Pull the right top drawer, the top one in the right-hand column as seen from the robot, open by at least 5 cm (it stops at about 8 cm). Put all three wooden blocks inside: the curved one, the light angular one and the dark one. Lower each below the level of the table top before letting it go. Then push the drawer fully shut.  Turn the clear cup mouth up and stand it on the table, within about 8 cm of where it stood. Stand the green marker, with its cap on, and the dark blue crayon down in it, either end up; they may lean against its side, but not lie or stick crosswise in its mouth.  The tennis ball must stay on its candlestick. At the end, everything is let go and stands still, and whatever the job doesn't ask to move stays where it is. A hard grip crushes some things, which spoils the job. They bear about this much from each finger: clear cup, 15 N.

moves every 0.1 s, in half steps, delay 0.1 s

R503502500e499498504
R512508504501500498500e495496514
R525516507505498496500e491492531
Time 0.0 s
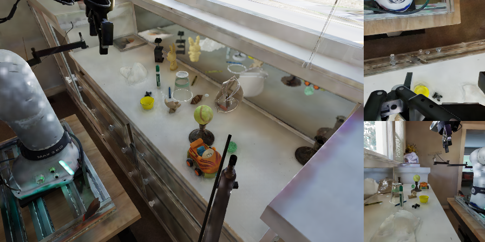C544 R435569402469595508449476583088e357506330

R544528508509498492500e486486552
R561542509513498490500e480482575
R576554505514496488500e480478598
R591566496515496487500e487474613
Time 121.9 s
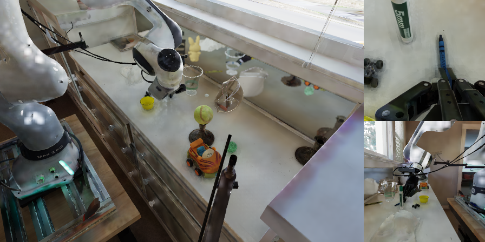C544 R483645449494579561600500510007e399513415

R496506499
R494506498
R494506498
R494480495
R492454494
R491420483
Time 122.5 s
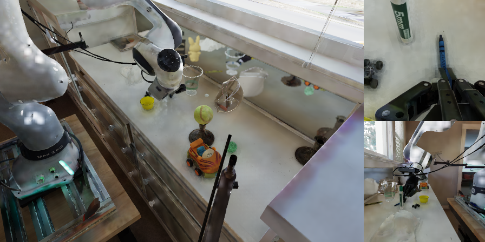C544 R483645449494579561600500510007e398512415

R486390472
R480372467
R472368464502504507493
R466376459504504508493
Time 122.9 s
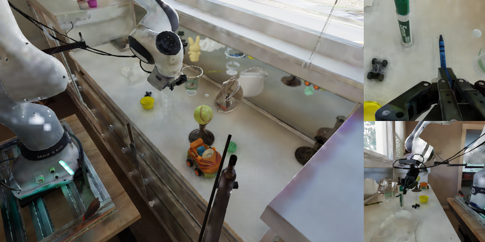C544 R484631446496581559599496512007e391508409

R464384455504504511493e425466427
R464426465503504512493e446480452
R471464473499506512493
R474494478497506510493
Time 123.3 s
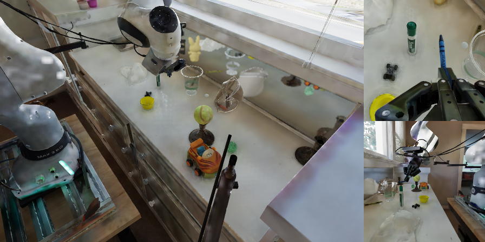C544 R483613443496578562599495512007e381503400

R476506479494504511493
R479506479497504510493
R480504480497504510493
R485504483498504509493
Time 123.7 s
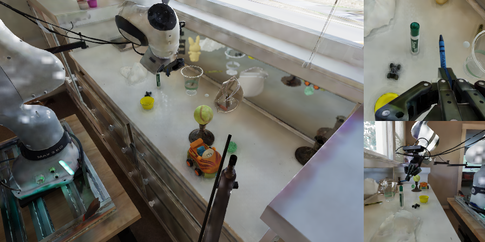C544 R481613441495579561599497512007e380503400

R489502492498504506493
R494502498
hold
hold
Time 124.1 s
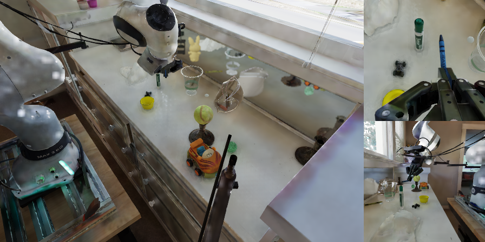C544 R480613440494580560600500510007e379502399

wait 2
R506496502500496497493e504500501
R518488506490488490493e502506511
R535476514476474482493e498514526
R556462522462462471493e493528545
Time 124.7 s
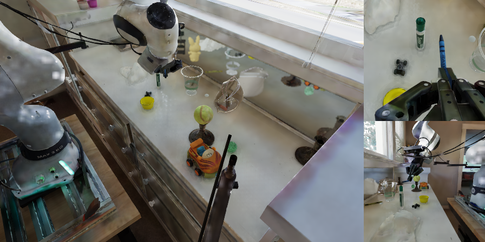C544 R479613440493580559599500511007e379502399

R577452528446452462493e489544567
R591450532433446456493e488560589
R600450534422444453493e490574603
R603454536416446451493e495584609
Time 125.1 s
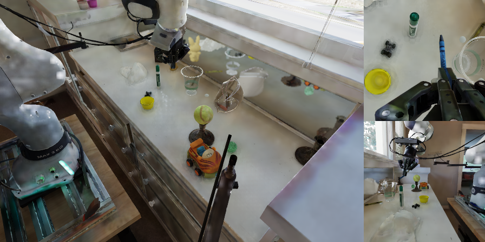C544 R488605444495594535592490539007e378506404

R602458538415448453493e502590607
R598464540417452457493e508592602
R591472539425458463493e515588592
R579482535437466470493e521578579
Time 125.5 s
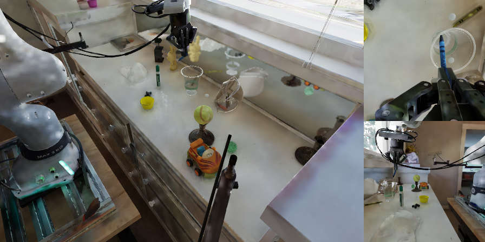C544 R500597450514599496575492566007e377515416

R562492524456478479493e521560559
R543500513474488488493e520542540
R531502506486494495493
R523504503493496500493
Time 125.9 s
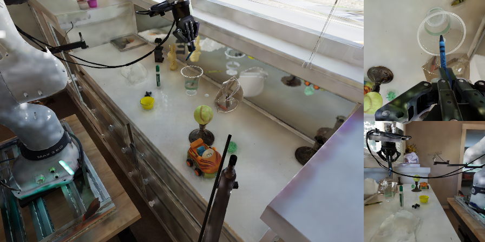C544 R506595453526594477567500575007e377522423

R519506505
R515506507
R512508507
R510508507
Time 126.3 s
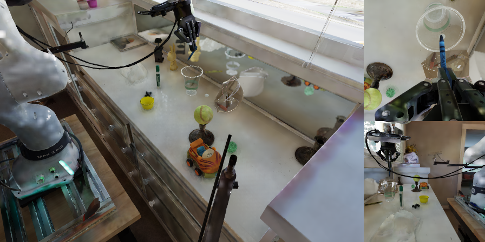C544 R507594453527593476567500575007e378523424

R506506505
R503502502
hold
hold
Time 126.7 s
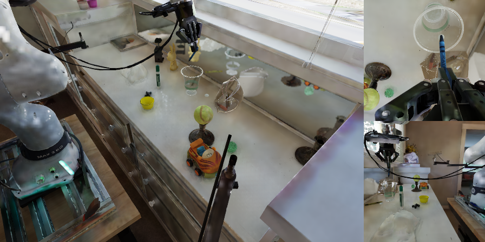C544 R509595454526593475566501575007e380524425

hold
hold
hold
R500528500
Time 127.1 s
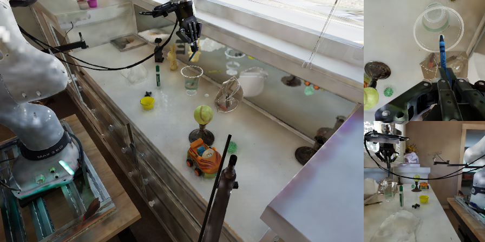C544 R509595454526593475565502576007e380524425

R499558502
R500584503
R504600501
R507604500505502496493
R507604500506502495493
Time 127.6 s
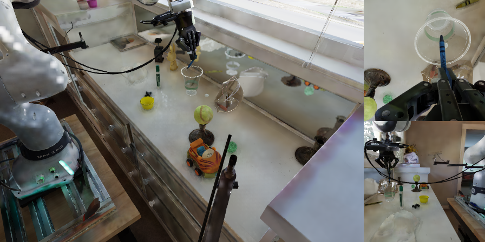C544 R508606454525593474565504576007e381526427

R507594500506502495493
R506584502505500494493
R506570505505500496493
R505562506505500496493
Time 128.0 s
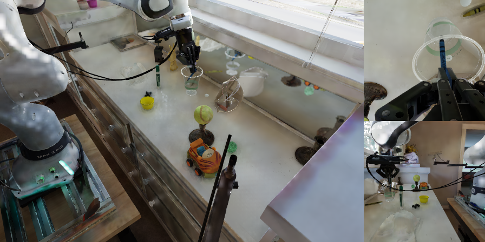C544 R508620453525593473565505576007e382531430

R505540506506500495493
R505522506506500495493
R504510508508500496493
R503504510508500496493
